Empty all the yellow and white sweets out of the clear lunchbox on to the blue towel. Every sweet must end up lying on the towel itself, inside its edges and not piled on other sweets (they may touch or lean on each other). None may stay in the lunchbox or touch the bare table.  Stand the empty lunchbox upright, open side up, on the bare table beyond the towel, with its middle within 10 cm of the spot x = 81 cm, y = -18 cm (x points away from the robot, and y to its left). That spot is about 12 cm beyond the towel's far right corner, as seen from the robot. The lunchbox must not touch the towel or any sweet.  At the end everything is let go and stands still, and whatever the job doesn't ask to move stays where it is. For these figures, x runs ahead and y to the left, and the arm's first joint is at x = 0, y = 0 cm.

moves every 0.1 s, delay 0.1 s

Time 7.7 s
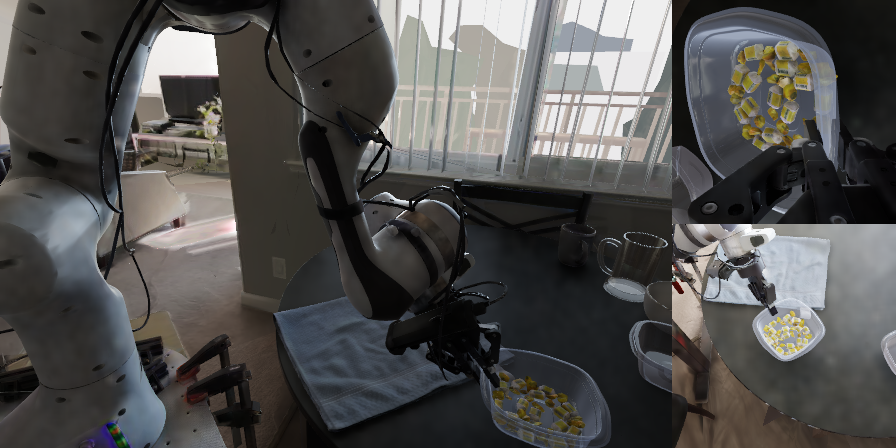C523 R560617365558578474428563530016e465476360

R497495500
R499498500
hold
R501502500
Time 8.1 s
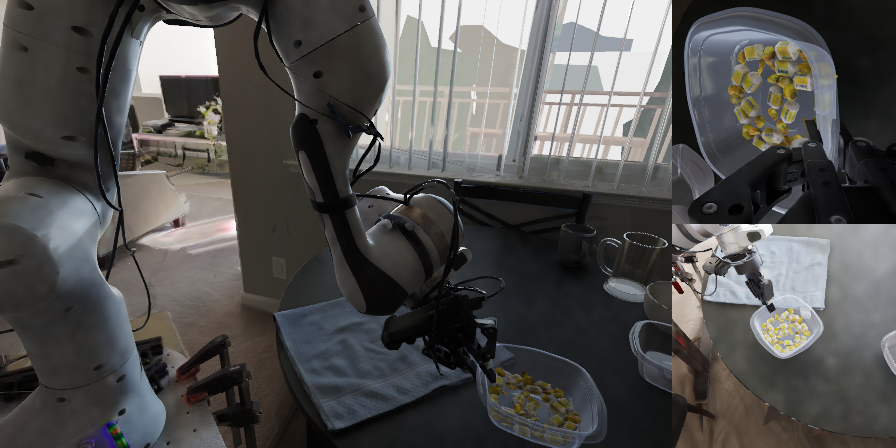C523 R559615366558578475428563530016e463474360

R501503500
R502502500
R502502500
R502502500
R502502500
R502502500
R502502500
R502502500
R502502500
R502502500
R502502501
R502501501
R502501501
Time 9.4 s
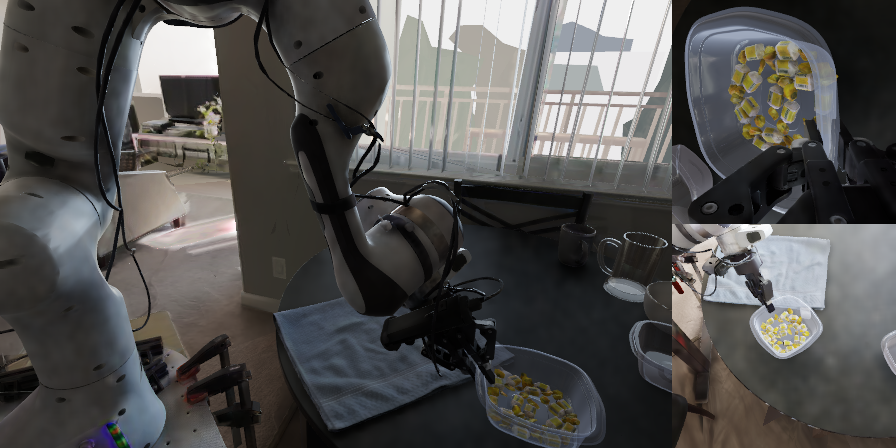C523 R559616365557578475428563530016e463474360

R502500501
hold
hold
hold
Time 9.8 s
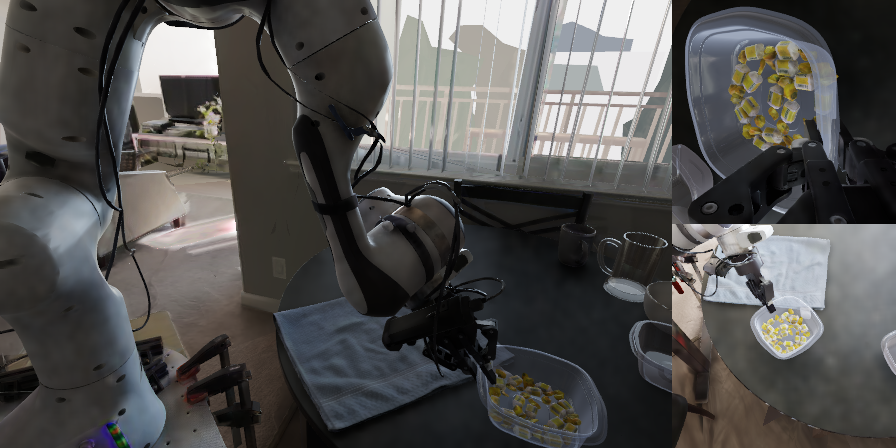C523 R560616366557578475428563530016e464475360

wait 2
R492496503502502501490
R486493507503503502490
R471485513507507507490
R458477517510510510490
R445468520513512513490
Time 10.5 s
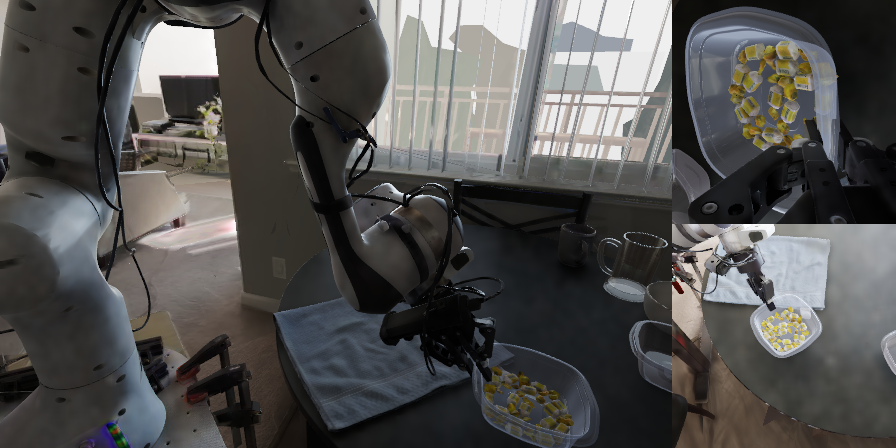C523 R557615369551583477427556539016e461473360

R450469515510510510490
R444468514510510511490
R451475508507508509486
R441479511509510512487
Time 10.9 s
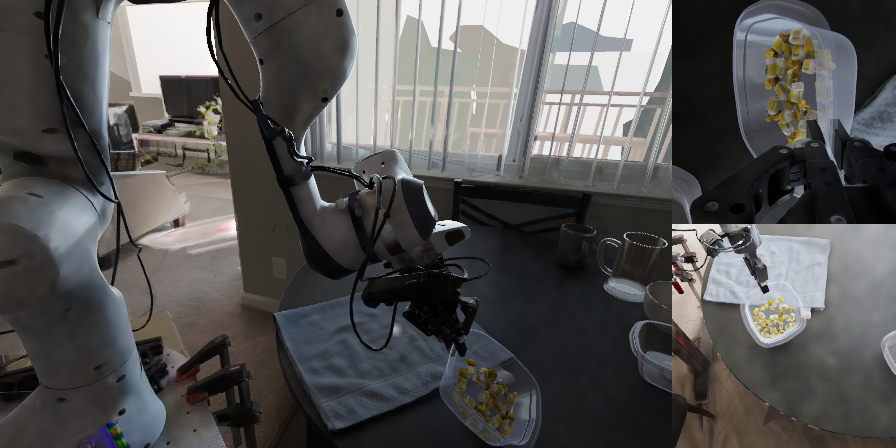C523 R546606377539591484427541555012e451467358

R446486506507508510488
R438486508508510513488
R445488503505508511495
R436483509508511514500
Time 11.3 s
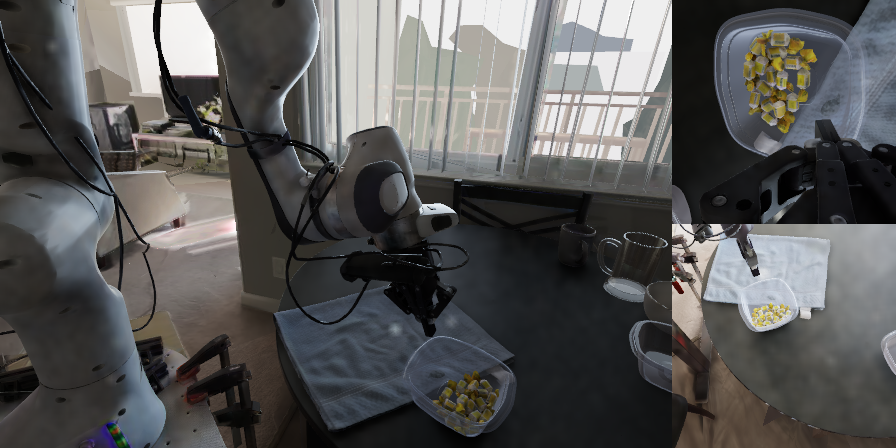C523 R534603382528596491429527565000e440462357

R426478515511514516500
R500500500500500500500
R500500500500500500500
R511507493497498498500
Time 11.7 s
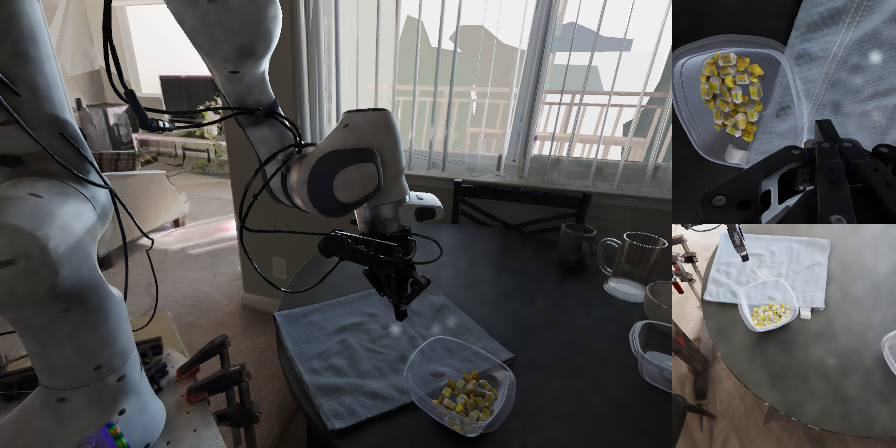C523 R527599386522597495432519571000e434460356

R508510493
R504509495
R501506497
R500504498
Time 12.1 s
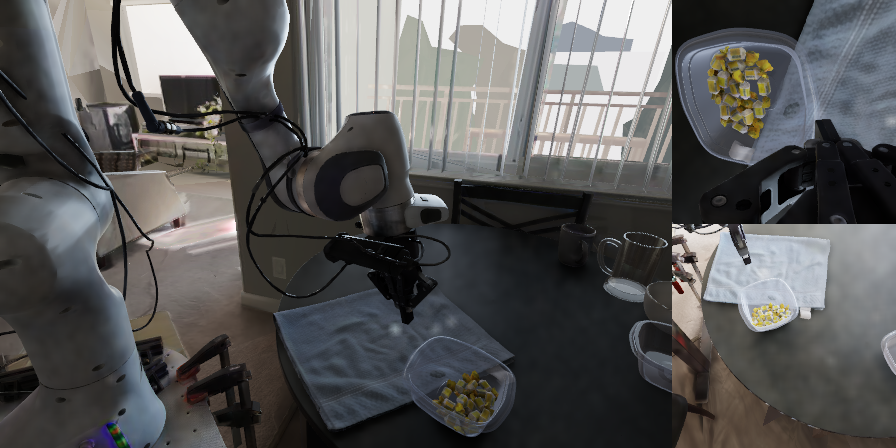C523 R530601385522597495431519570000e436461356

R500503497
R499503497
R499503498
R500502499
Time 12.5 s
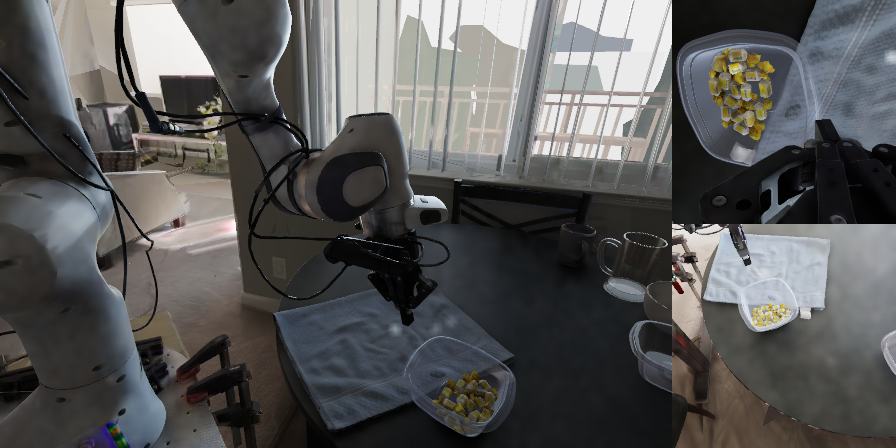C523 R529602384523597494431521570000e437461356

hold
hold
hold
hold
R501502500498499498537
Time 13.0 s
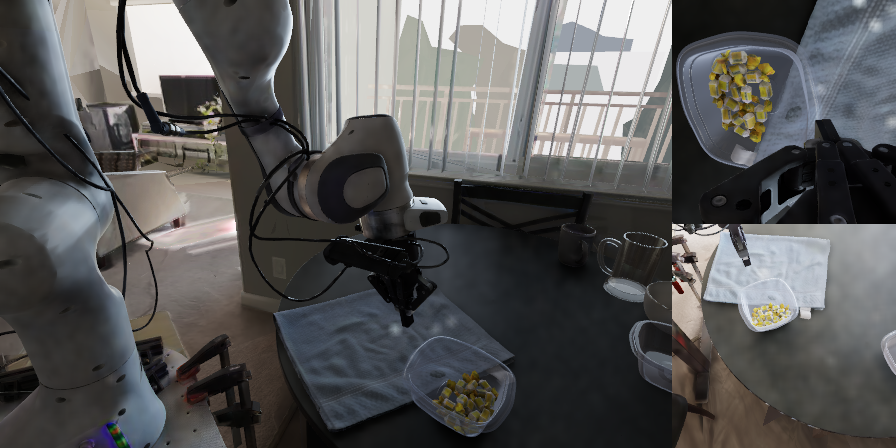C523 R529602384523597493432521570000e437461357

R502505501496499496537
R503512502491499493533
R502513503492499493524
R504519505488498491515
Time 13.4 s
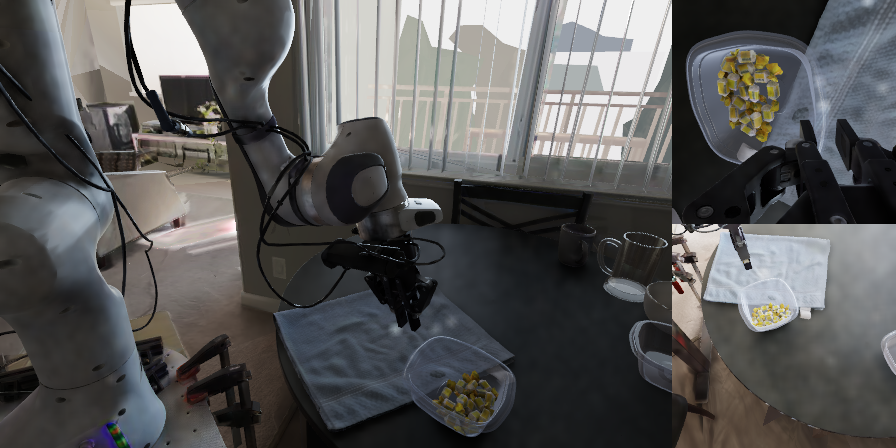C523 R530604384530594486432531566035e440462358

R507523507485498488505
R509526507481498485500
R513532505480499485500
R517536504482499486500
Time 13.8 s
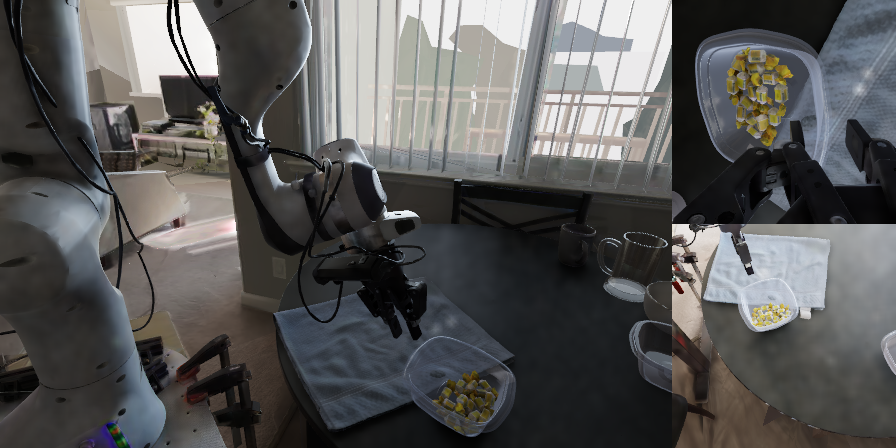C523 R531612385542586472435550558038e448466363

R521538499487499490500
R523539494492500494500
R523534490495501497500
R522528489497501498500
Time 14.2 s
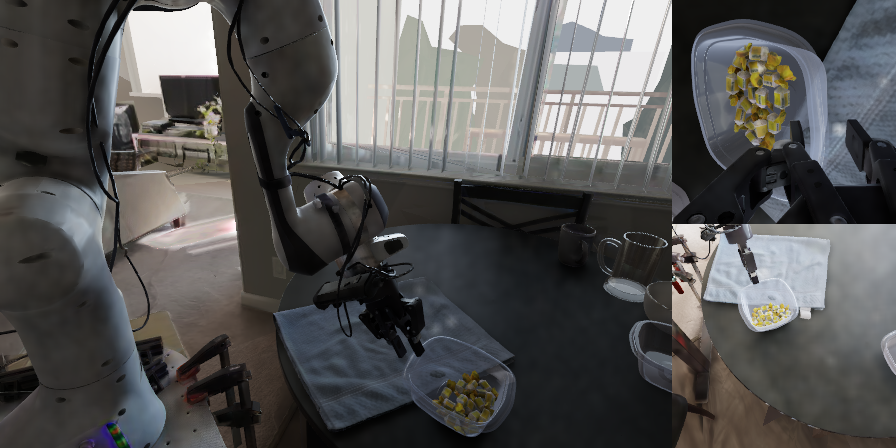C523 R534622384547582467438557553038e456471368

R518519493
R513512496
R508506499
R505501501
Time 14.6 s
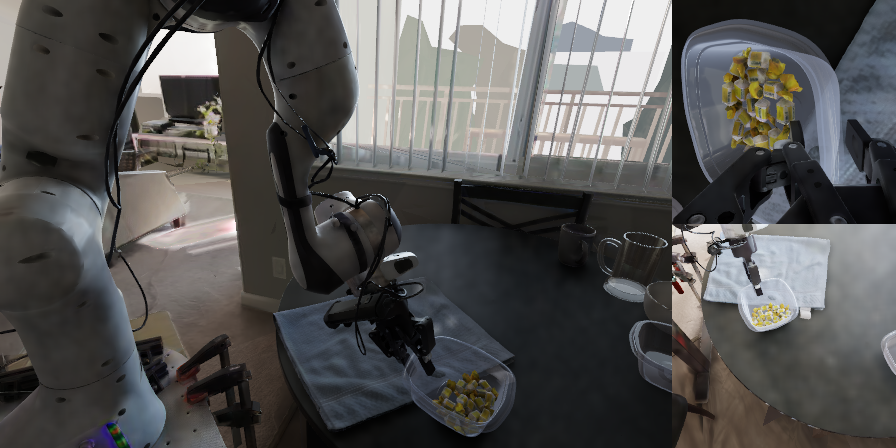C523 R538628381547581465438558553038e462476371

R503499501
R502498501
R502498501
R502498501
R501498501
hold
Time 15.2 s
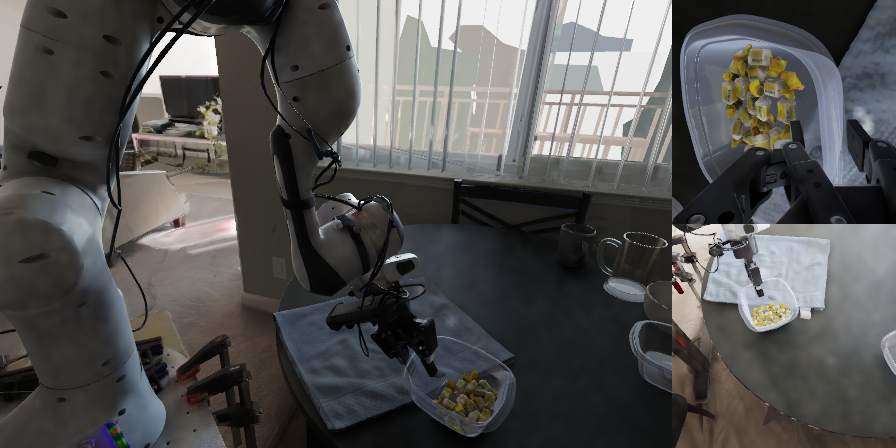C523 R539628382548581465439559553038e463477371

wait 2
R499496502
R497493504
R497493504499500500462
R497493503499500500462
R498493501499501500466
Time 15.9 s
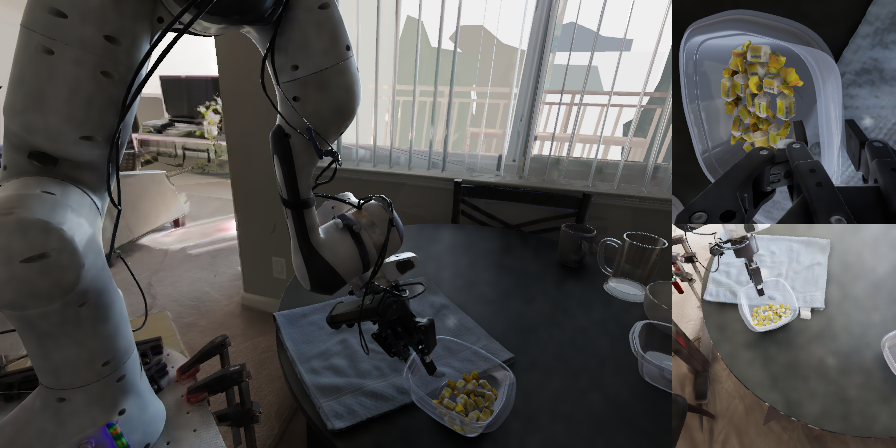C523 R539628383548581466438559552024e463477371

R498493500499501500476
R498493499499501500485
R498493499499501500485
R498493499499501500485
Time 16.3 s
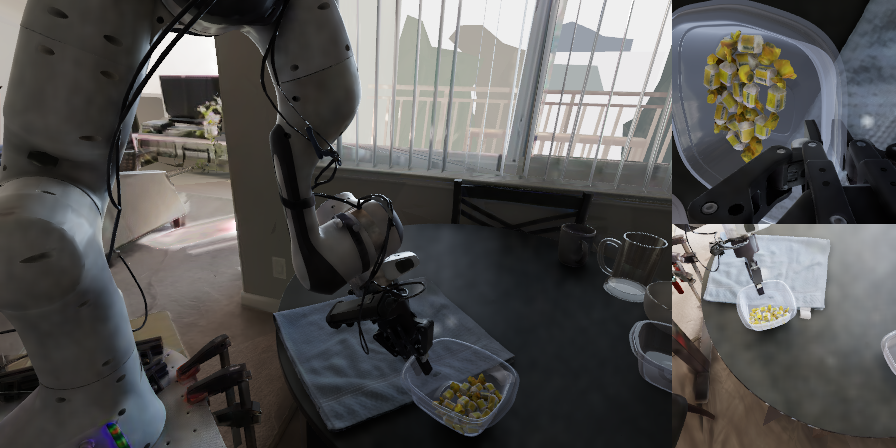C523 R539628383548581466439559553016e462476371

R498494499
R497495499
R496497498
R496499498
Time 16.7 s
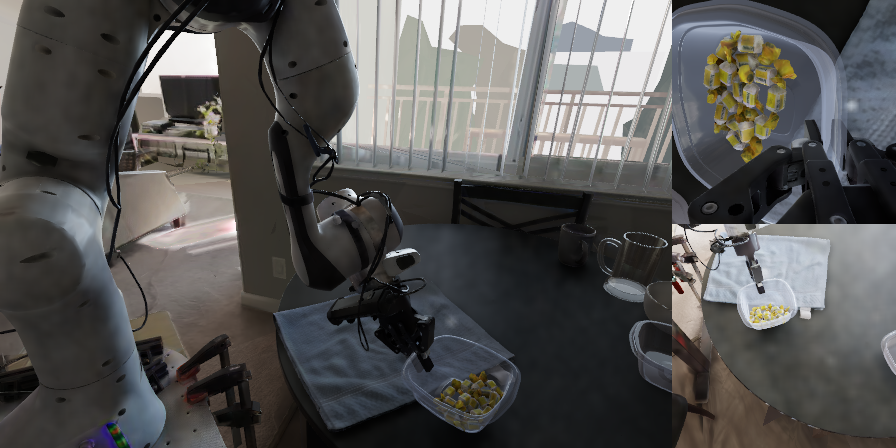C523 R539626383548581465439559553016e461475371

R496491499
R496483500
R496471503
R495461504
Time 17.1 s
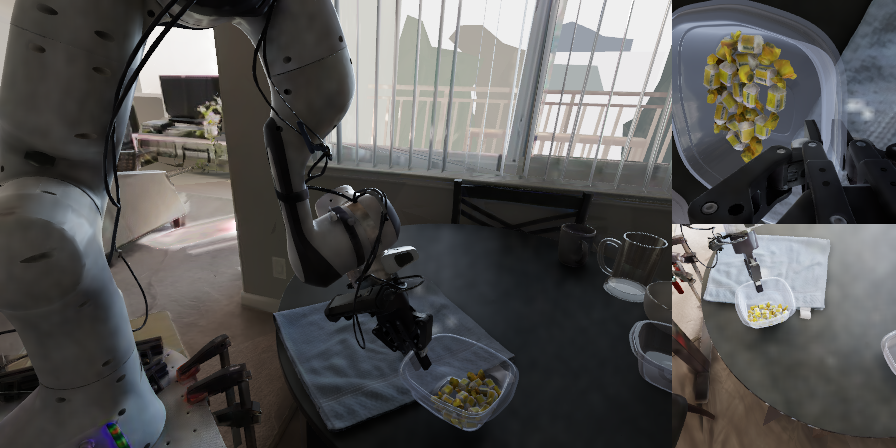C523 R538623383547581464439559552016e459473370

R496468503
R497478501
R497490499
R498498499
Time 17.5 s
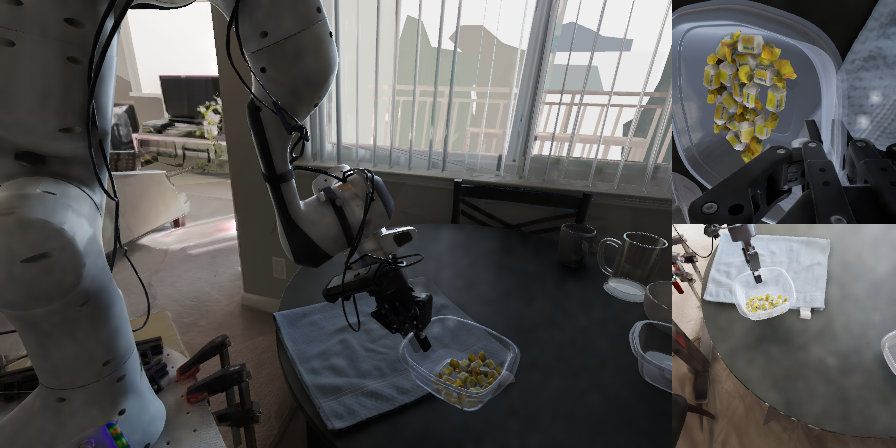C523 R537615384548580465439559552016e453469367

hold
R502502501
R503501501
R503501501
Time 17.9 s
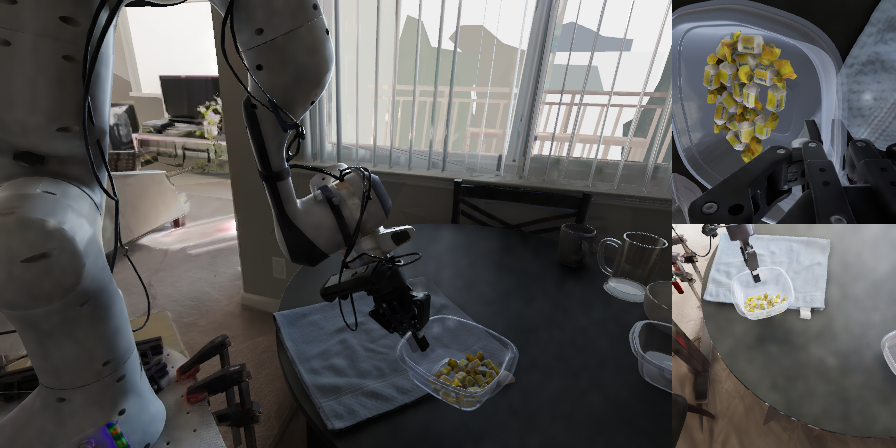C523 R536615384548580465439559552016e452469367

R503501501
R503501501
R503501501
R503501501
R503501501
R502501501
R502502500
R501502500
R501502500
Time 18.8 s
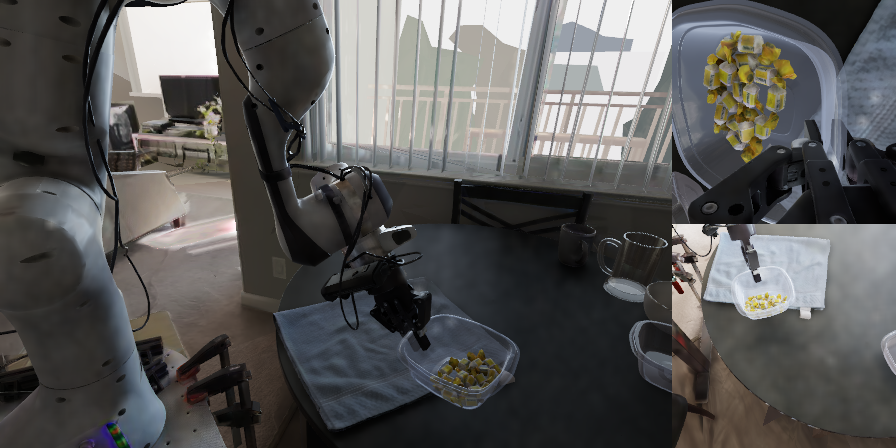C523 R537615384548580465439559552016e452469367

R500502500
R500502500
hold
hold
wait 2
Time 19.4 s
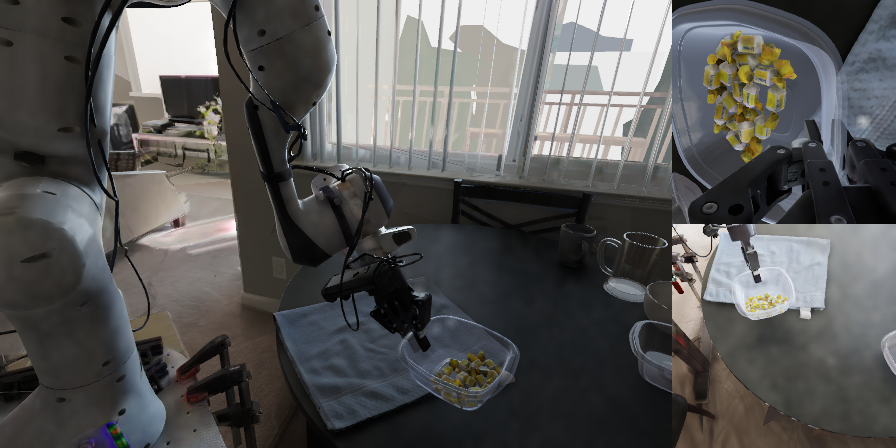C523 R537615384548581465439559552016e453469367

hold
R494499501502501501490
R489497503504502503490
R477490506510504507490
R467482509515505511490
R455471510520507515490
R447461510524508517490
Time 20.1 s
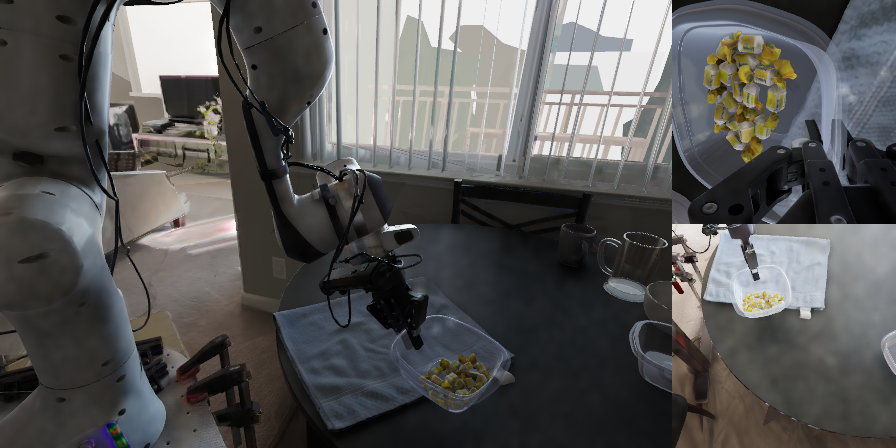C523 R532615387536589471438546563016e449467365

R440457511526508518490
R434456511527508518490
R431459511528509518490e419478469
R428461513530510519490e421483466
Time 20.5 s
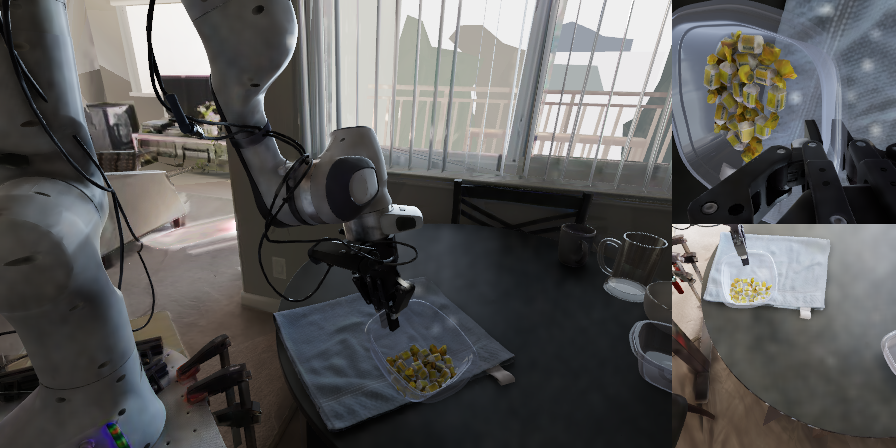C523 R519605391516598492440516578015e435461358

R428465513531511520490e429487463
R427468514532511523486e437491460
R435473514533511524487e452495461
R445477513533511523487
